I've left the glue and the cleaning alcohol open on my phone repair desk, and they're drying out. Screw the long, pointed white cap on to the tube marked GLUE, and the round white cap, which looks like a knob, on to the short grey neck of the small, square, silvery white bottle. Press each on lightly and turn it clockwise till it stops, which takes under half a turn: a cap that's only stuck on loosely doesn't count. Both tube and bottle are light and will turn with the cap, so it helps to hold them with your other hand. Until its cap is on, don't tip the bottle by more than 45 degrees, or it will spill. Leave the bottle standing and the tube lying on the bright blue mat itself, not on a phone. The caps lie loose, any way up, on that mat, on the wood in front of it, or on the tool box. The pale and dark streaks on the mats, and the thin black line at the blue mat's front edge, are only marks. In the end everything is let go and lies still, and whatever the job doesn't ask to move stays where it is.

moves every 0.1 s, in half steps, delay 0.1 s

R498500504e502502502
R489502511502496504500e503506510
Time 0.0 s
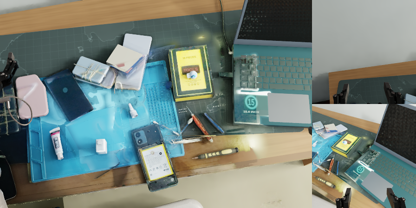C571 R587690310453559566581500559070e603682195 L406687346491524597600502509071e423715215

R476506522503492508500e506512523
R463506535505488512500e511518533
R452506544507484515500e514522545
R441508551509482517500e515524554
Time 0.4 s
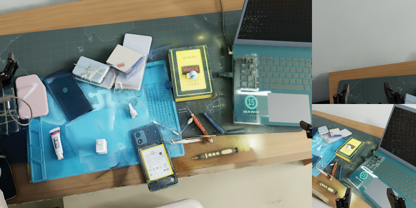C571 R581692316443553563576504565070e605685200 L406687346491524597600502509071e423715215

R433510558508480519500e517524562
R424510562506478519500e518520572
R418510561507476517500e519518580
R414512561507476513500e517512582
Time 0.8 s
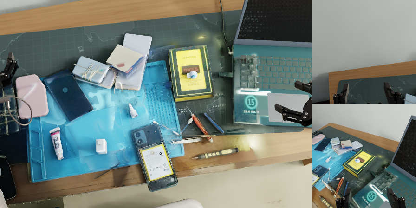C571 R566694328428542556565509576070e608689214 L406687346491524597600502509071e423715215

R413514559505476510500e517504586
R415516557503476508500e517498588
R423520554502480504500e517490586
R433524550502482500500e515482580
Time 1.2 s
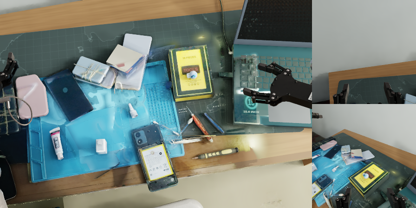C571 R549698339418536545551511585070e611688230 L406687346491524597600502509071e423715215

R446528546502484496500e516474576
R460532545501488492500e514470569
R474534542501492490500e513466563
R488532541501494490500e513462555
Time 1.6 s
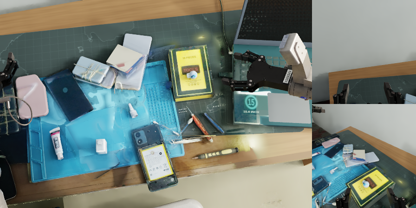C571 R540705348416539538544508590070e614683244 L406687346491524597600502509071e423715215

R503534538501496488500e512460547
R517532538501500486500e511462539
R523528532501502486500e509466531
R526522528501502488500e508468525
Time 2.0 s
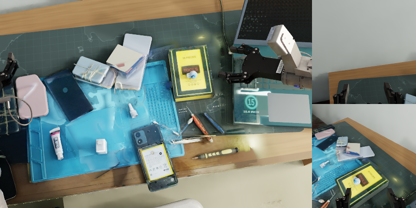C571 R542712355419546537543504590070e616676252 L406687346491524597600502509071e423715215

R526518524501502490500e506474519
R525512518503502492500e505480512
R515504511e503488506
R508502505e502494502
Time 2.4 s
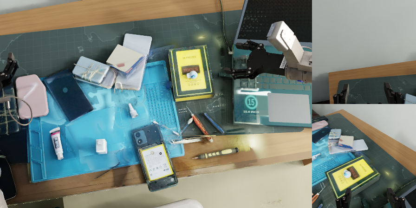C571 R546715358422549538544500590070e617672255 L406687346491524597600502509071e423715215

hold
hold
hold
hold
R498500500500498500473 L506506495498506500483
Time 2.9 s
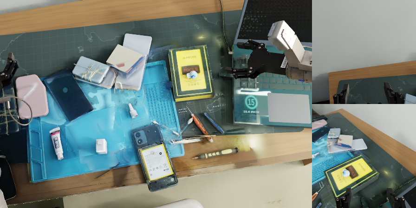C571 R547715359422549539544500590070e617672255 L406687346491524597600502509071e423715215

R494502499500496500473 L513512489496512502483
R492504497500494498484 L513518485494514503490
R490504497498494500500 L513520483494516503500
R492502499 L509514487496512502500
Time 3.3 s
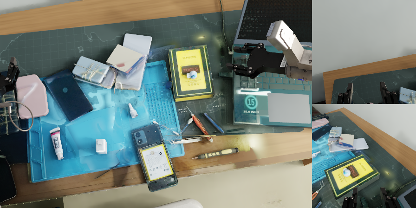C571 R546715358421550536542500591044e616672256 L410690344501528596600503498055e419714212

R492504499500496500500 L507514487496512502500
R492506495500494498500 L513516485496514502500
R492504497500494500500 L507514487496510502500
R492504497500494500500 L511514487496512502500
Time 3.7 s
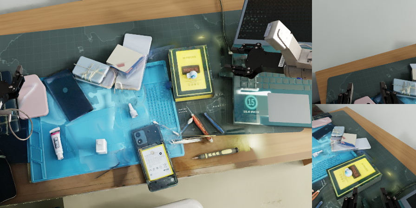C571 R545716358421550534539500592044e616673257 L413693341508530595599504490055e414713209

R492504497500494500500 L513514485496516502500
R492502499 L509514487496512502500
R492504499500494500500 L507516487496512502500
R490506497498492500500 L515518485496516502500e468484479
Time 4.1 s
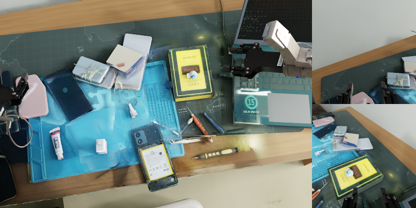C571 R544717358420551531536500593044e615674259 L416695339518533593598504480055e410711206

R492504499 L507516489496512502500
R492502499500494500500 L511518487496512504500
R490504495500492500500 L517520483496516502500
R490502497 L513518487496514502500
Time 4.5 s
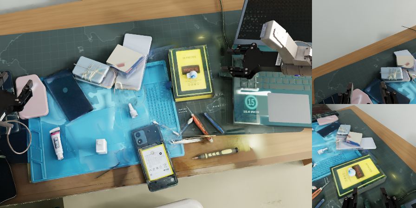C571 R543717357418551527532500595044e613676261 L419698336527535590595505470055e405708203

R492504497500496500500 L511518489496512502500
R492506497500494500500 L517518485498516502500
R492504497500494500500 L513518487498514502500
R492502499500494500500 L511520487496512502500
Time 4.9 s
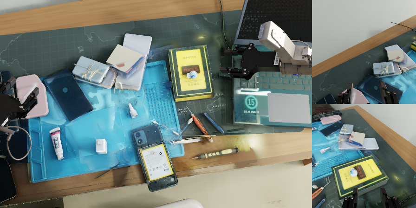C571 R542718357418551525529500596044e612676262 L421701333535537586591505460055e401706200

R490504497500494500500 L517520485496516500500
R490504497500494500500e499492512 L513516487496514500500
R492504497498494500500e499490512 L511518487496512502500
R496504500498494500500 L517518485498516502500
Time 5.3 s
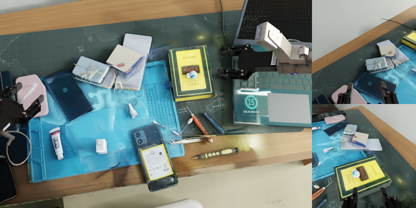C571 R540719356417551521524500597044e611677264 L425704330544539580586505450055e397703199

R494502499 L513516487498514500500
R492504497500494500500 L511518487498514500500
R490504497500492500500 L515518485498516502500
R492502499 L513516489496512502500
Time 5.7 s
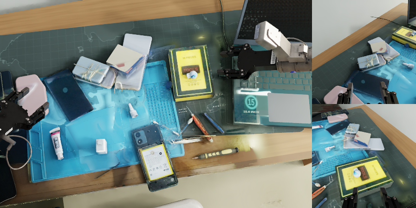C571 R539719356416551517520500598044e610676266 L428708327553540574580504440055e395701198

R490502497500496500500e499490510 L513514489498512500500
R490506495500494500500e499488512 L517516485498516500500
R496504500500494498500 L513518487498514500500
R496502500500494500500 L513514489498514500500
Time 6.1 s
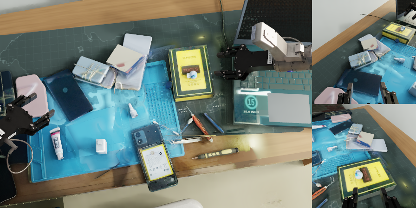C571 R538720356415551515518500598044e609676267 L431710325559541569575504434055e393700199

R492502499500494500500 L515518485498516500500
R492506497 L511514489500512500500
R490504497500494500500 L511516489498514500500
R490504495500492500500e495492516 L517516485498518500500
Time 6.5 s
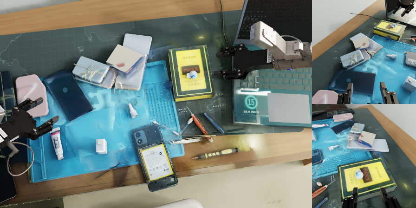C571 R537721356415552512514500599044e608676269 L434713322567542561566503425055e392698200

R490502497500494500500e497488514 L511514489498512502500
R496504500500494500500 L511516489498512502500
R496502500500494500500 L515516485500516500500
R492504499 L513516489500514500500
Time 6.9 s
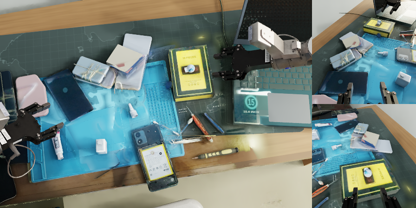C571 R536721355415551508510500600044e607675272 L437716319574542553558502418055e390697202

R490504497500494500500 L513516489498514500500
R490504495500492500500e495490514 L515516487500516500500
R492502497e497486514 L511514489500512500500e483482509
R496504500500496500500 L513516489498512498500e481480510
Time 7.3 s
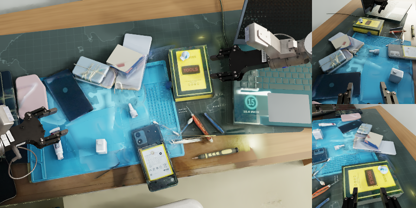C571 R534722354414551505506500600044e606675273 L440719316579541545549502413055e389696204

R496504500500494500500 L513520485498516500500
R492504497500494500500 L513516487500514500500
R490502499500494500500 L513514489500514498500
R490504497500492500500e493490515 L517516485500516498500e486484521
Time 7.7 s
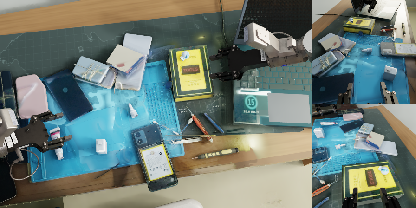C571 R534723355414551502503500600044e605674275 L443722313584541536540501408055e387694207

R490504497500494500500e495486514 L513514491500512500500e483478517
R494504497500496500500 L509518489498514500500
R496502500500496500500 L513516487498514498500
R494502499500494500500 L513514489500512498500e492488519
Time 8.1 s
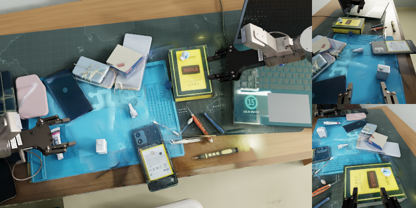C571 R533723354414551499499500600044e604673277 L446725311587540528530500405055e386692210

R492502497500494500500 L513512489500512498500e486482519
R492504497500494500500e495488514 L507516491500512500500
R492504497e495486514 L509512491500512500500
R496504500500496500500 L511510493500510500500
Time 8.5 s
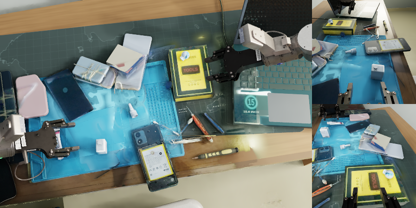C571 R531724354414550496495500600044e602672279 L448727309590539520522500402055e385690213

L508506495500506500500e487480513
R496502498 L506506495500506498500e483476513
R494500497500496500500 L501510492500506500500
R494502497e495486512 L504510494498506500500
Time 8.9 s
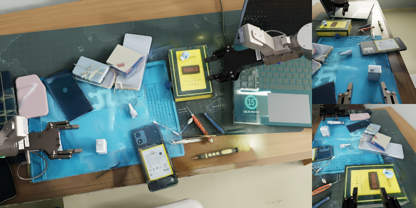C571 R532724354414550495495500600044e602672280 L449728308591538517518500402055e384688216

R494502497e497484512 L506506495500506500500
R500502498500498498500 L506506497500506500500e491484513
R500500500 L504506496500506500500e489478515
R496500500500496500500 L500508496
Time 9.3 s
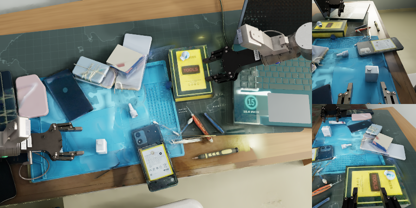C571 R531724354414550494493500600044e601670281 L451729307592537513514500401055e383687218

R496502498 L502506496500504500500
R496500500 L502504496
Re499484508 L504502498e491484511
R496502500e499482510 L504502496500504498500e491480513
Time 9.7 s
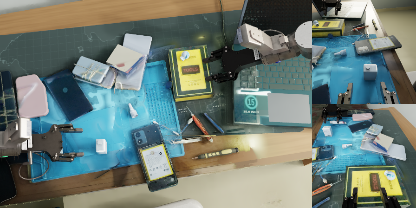C571 R530724353413549493492500600044e601670282 L451730306592537511512500401055e383685220

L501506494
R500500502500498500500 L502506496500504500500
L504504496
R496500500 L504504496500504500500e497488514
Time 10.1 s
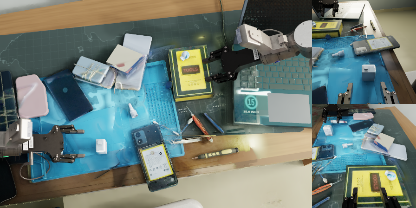C571 R530725354414550492491500600044e600668283 L452731305593536508509500400055e382683221

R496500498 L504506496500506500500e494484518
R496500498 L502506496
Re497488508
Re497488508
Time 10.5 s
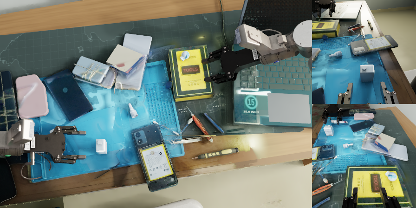C571 R530725353414550492490500600044e600668283 L452732304593536506506500400055e381682223

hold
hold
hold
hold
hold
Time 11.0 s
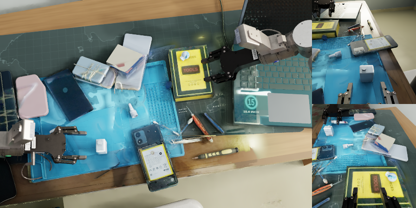C571 R530725353414550492490500600044e600667284 L453732304593536506506500400055e381682223

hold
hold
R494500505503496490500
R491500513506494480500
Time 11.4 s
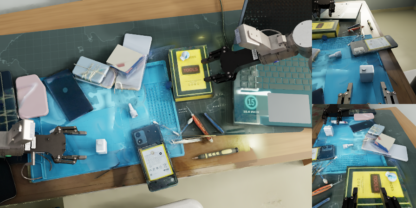C571 R530725354416553491490500599044e600666285 L453732304593536506506500400055e381682223

R480492520510490473500
R478492522511488467500
R474488522511488469500
R476490522511490471500
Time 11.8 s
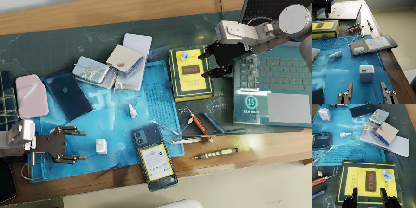C571 R528725358430571490482496598044e597661289 L453732304593536506506500400055e381682223

R483492515506492480500e480468522
R483492513506492482500e476466524
R491496515506492476500
R485494515506492476500
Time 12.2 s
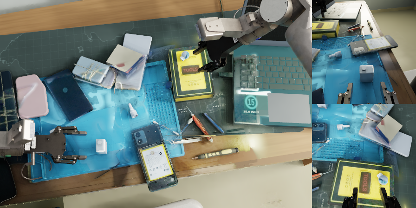C571 R525724361443582490476495597044e592656293 L453732304593536506506500400055e381682223

R485494513504492480500
R487496511504492482500
R491496511504494482500e470470520
R491498509503494484500e470468518
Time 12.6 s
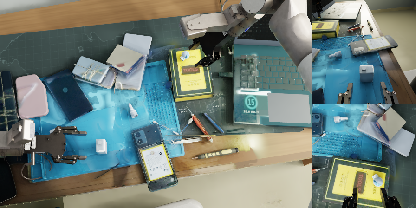C571 R523724363455589490471496596044e586652297 L453732304593536506506500400055e381682223

R495496510503496488500
R493496507503496490500
R493500507501496488500
R492500505501496488500
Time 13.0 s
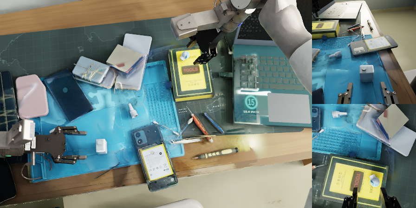C571 R522723365463592490468497595044e581648300 L453732304593536506506500400055e381682223

R494498505501496490500e475476510
R496498506501496492500e477474510
R499498510503496490500
R496498506503498490500
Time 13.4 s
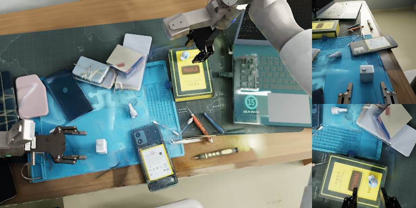C571 R522723366468594490466498594044e577645301 L453732304593536506506500400055e381682223

R494498503501498492500
R494498503501496492500
R496500504501496492500e473480506
R496500504501496492500e473476506
